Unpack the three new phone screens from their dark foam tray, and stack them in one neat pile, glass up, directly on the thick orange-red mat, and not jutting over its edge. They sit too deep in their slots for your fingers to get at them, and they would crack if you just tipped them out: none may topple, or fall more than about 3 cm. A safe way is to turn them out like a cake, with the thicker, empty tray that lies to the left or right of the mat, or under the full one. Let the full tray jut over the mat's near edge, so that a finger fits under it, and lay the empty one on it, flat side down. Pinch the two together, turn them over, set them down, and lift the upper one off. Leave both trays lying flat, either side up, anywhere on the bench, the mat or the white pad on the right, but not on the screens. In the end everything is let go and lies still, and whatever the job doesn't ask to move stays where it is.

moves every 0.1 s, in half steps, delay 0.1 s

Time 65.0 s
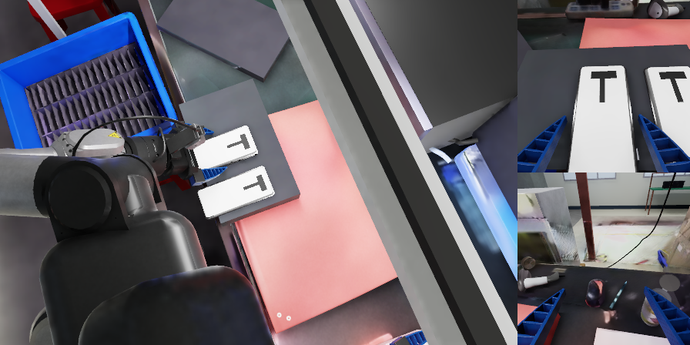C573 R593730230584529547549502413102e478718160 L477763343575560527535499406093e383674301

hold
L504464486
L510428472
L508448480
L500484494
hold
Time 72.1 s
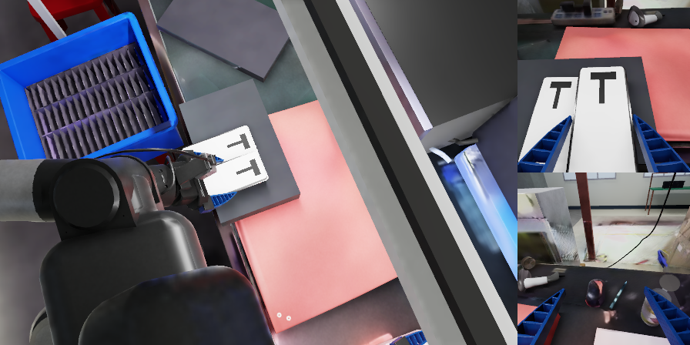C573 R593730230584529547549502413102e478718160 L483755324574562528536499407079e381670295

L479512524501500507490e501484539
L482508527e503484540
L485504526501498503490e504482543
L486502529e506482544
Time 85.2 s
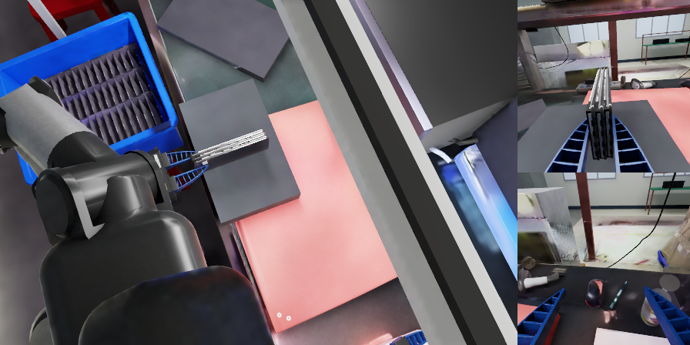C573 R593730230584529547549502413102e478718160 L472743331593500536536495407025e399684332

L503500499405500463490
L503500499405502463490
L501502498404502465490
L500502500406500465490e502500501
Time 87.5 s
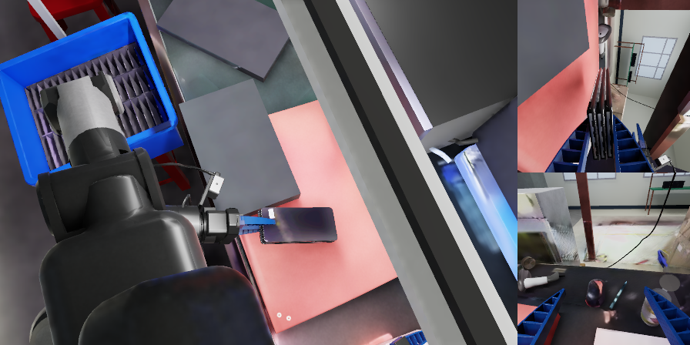C573 R593730230584529547549502413102e478718160 L509750295596528506527405513025e421696343

hold
hold
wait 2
L521514491504506500490e515512500
L565544475514516504490e551536497
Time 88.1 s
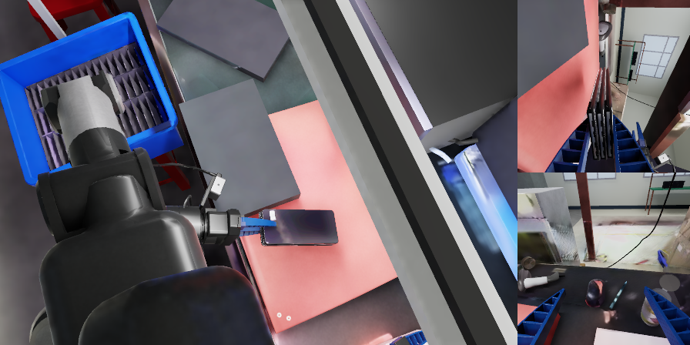C573 R593730230584529547549502413102e478718160 L510751294596529504528405513025e423697343

L603556460520524504490e581550497
L596534466515522500490e574538498
L549510486505510498490e537516500
L512502498
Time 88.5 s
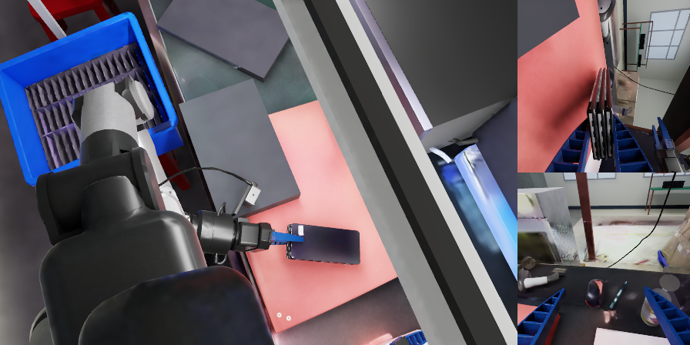C573 R593730230584529547549502413102e478718160 L525759288595531495531405499025e433703342

hold
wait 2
L501504498
L501508498
L501508498
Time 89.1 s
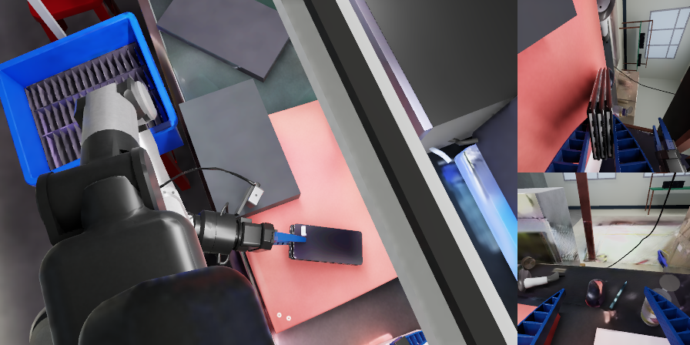C573 R593730230584529547549502413102e478718160 L526760288595531494531405499025e434704342

L501508498
L502506501
L502504501
L501504498
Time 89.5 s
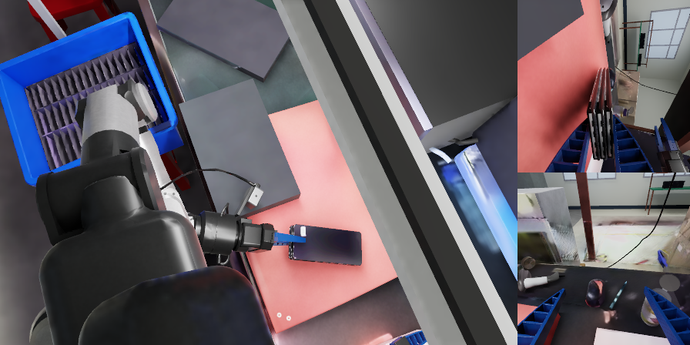C573 R593730230584529547549502413102e478718160 L526762288595531494531405499025e435705342

L501506498
L501508498
L500506500
L501504498
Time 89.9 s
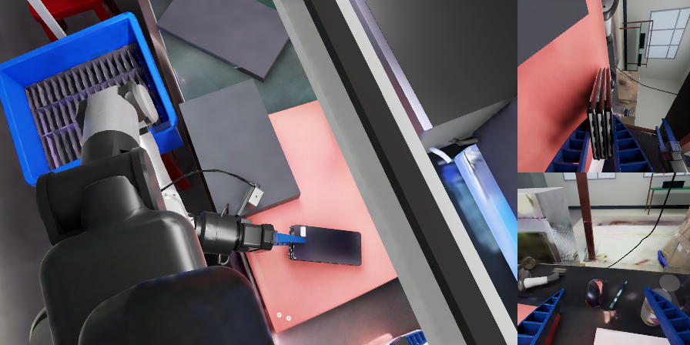C573 R593730230584529547549502413102e478718160 L526763288595531494531405499025e435705341

L501506498
L501508498
L500508500
L500500500
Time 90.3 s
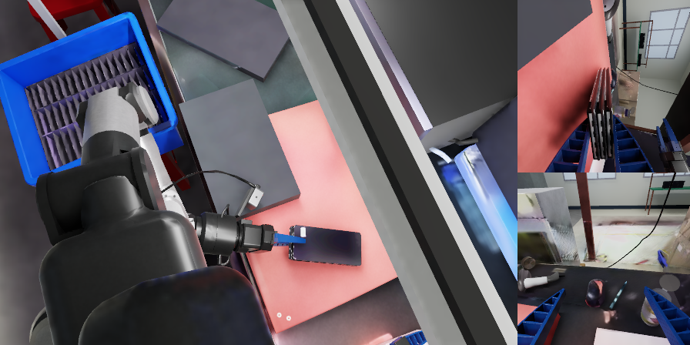C573 R593730230584529547549502413102e478718160 L526764288595531494531405499025e435706341

L500500500
hold
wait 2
L500502500500500500540
L500502500500500500540
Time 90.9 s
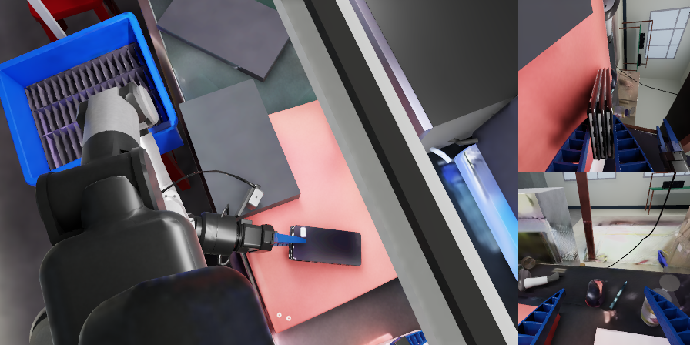C573 R593730230584529547549502413102e478718160 L526764288595531494531405499028e435706341

L500502500500500500540
L500500500500500500539
L500500500500500500525
L500500500500500500511
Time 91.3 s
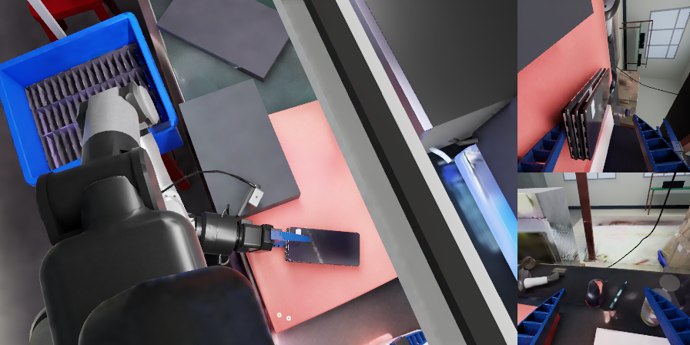C573 R593730230584529547549502413102e478718160 L526764288595531494531405499084e435706341

hold
hold
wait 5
L482500501e490496502
L449496503e472486504
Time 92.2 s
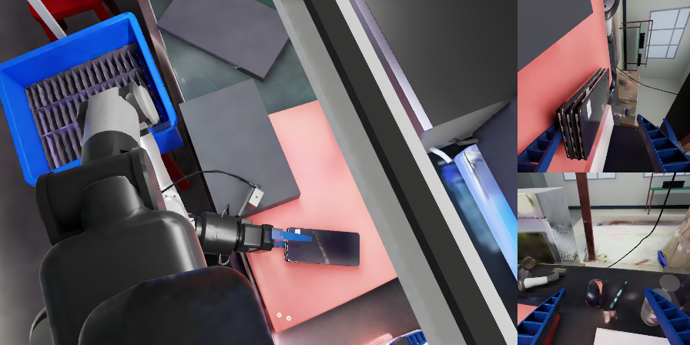C573 R593730230584529547549502413102e478718160 L526764288595530494530405499090e434705341

L438498503e467482506
L462502502e481490503
L489500500
hold
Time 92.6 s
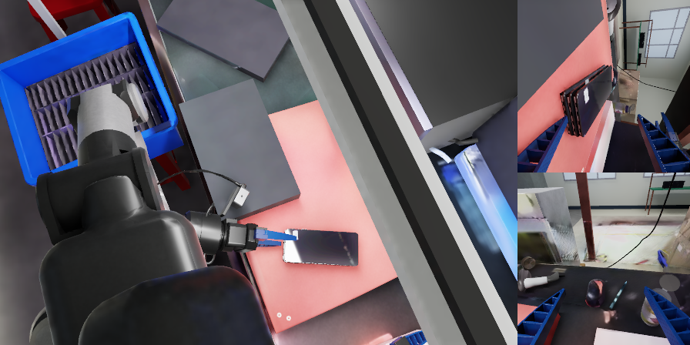C573 R593730230584529547549502413102e478718160 L518763288595531494531405499090e431703342

hold
hold
L482460501
L469420502
L462404504
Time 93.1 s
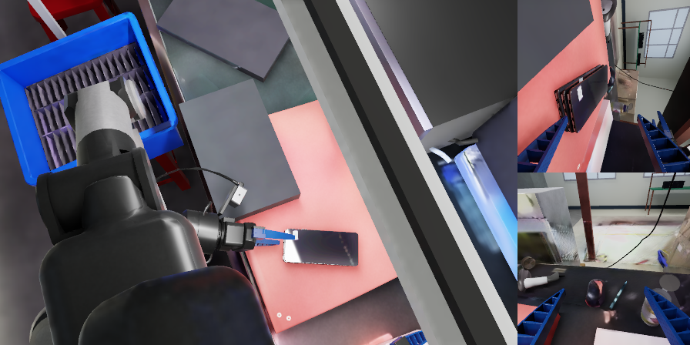C573 R593730230584529547549502413102e478718160 L516757288595530494530405498090e429700343

L462406502
L476446501
L491486501
hold
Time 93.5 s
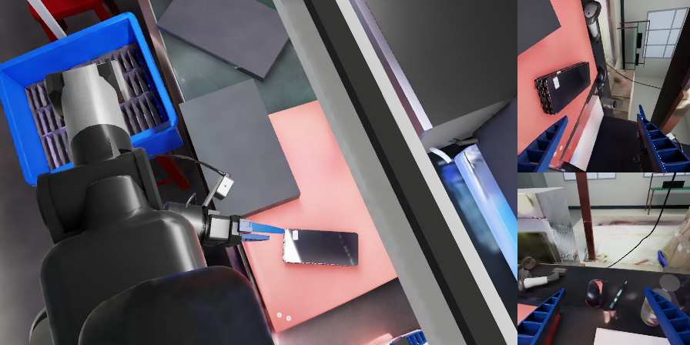C573 R593730230584529547549502413102e478718160 L510743288595531494531405499090e425691348

hold
hold
hold
hold
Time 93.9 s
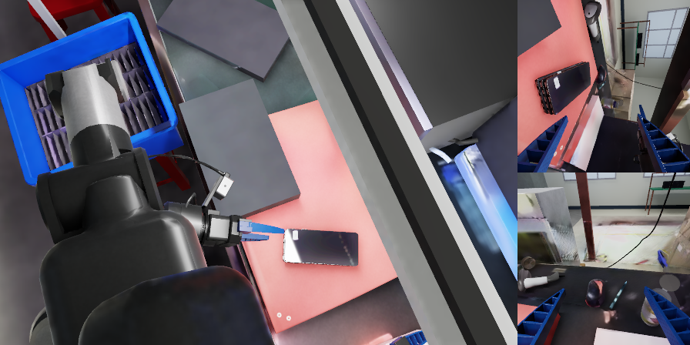C573 R593730230584529547549502413102e478718160 L510743288595531494531405499090e424691348

hold
hold
hold
hold
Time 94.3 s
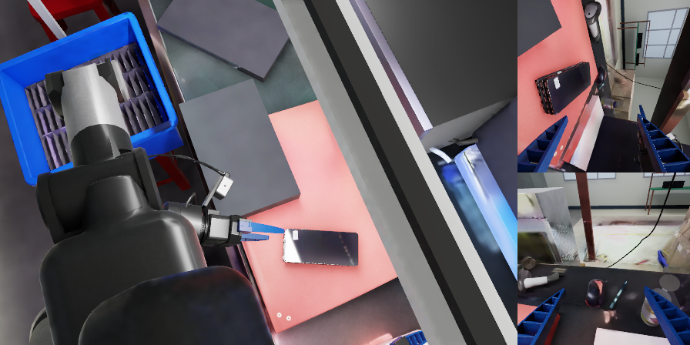C573 R593730230584529547549502413102e478718160 L510743288595531494531405499090e424691348

hold
hold
hold
hold
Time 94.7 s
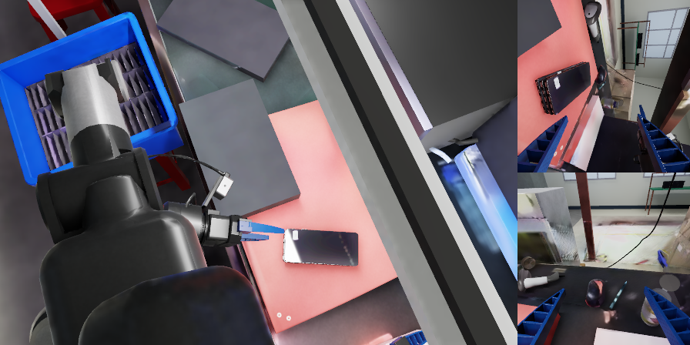C573 R593730230584529547549502413102e478718160 L510743288595531494531405499090e424691348

done
